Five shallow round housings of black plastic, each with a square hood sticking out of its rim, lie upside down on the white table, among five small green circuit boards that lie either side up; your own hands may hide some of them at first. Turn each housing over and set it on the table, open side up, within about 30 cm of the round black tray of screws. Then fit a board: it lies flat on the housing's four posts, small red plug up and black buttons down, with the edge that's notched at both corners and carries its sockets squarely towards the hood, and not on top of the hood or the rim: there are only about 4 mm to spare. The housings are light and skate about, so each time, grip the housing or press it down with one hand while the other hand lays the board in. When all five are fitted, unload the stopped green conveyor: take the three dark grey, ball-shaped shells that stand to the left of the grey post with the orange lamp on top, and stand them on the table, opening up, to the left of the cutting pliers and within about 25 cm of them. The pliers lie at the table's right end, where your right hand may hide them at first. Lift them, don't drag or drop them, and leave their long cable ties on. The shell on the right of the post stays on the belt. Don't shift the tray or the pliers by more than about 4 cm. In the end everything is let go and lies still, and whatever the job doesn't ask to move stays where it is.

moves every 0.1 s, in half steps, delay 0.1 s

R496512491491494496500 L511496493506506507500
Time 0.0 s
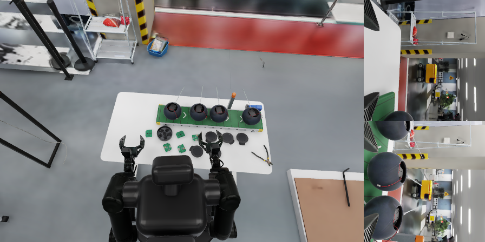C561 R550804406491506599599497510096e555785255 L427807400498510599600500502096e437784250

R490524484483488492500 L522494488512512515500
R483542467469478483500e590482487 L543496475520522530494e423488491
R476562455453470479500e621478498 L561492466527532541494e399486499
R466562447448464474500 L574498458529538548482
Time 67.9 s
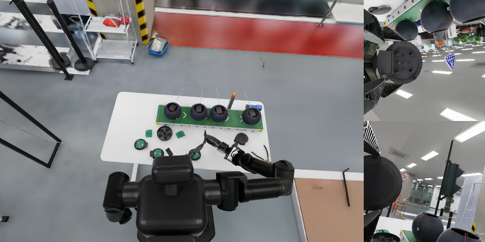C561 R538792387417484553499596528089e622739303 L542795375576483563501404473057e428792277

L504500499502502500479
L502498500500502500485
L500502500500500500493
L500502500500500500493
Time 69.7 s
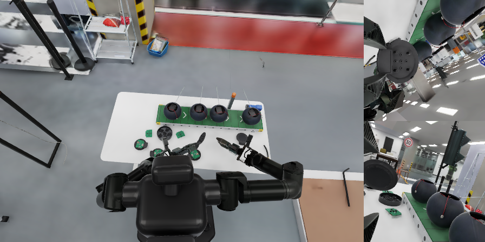C561 R561806388421522558537592516094e626727297 L532811380590511541534422447043e409784300

R586550528488508452500 L459548533530530554504
R589550527489510449500 L459548535530528554500
R587548527489510449500 L461550533530528554500
R585546526488510452500 L459548533530530554490
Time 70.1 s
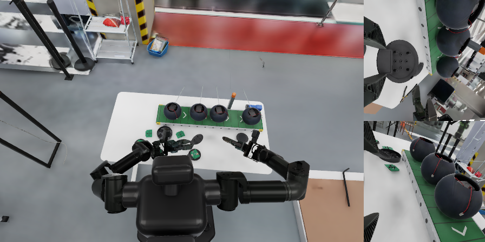C561 R578818392439554558569573504094e626722296 L524823387587541527546453425043e403776317

R584546528488510454500 L459548533528530555490
R588548529488508452500 L461548533528530553504e518466561
R584548530488508452500 L468546529527530551500e525472556
R582546531488510454500 L476548521523522540490
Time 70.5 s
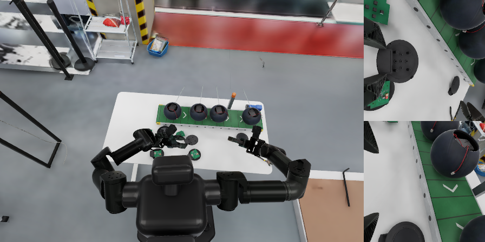C561 R596830397467578554590543493094e626724298 L514836393569568522540488409043e405769329

R580548529488510454500 L483548515516518529490
R577546528488508454500 L490548502506510517504
R573542527489508457500 L500536500503504505500
R553530523492506469500 L503524495
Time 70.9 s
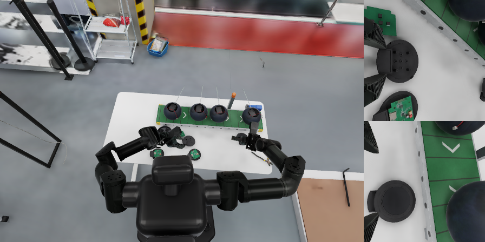C561 R613840401500588547598509484094e624730304 L512844396562575523535501406043e409767334

R535520516495504481500 L502516491498502500490
R521508509498504490500e493520506 L502508491
R509502504e497512497 L502504493498502500504
R506502500 L504504493
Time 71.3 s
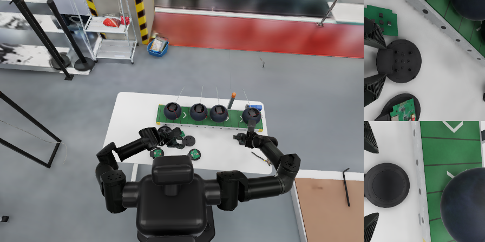C561 R616842404508589545598500482094e622734307 L511846396562575523534500406043e409767333

R505504497 L504504493498502500490
R506502499 L502502493
R506502499 L502502493500500500504
R504500499 L501502496
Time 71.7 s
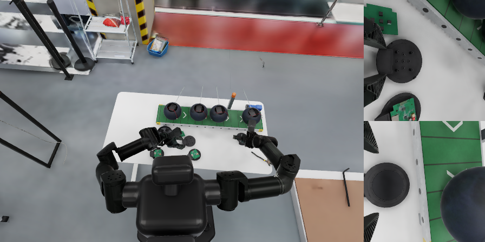C561 R617842403508589545598500482094e622735307 L512846396562575522534500406043e409767334

L499502496500500500490
hold
L500500500500500500504
hold
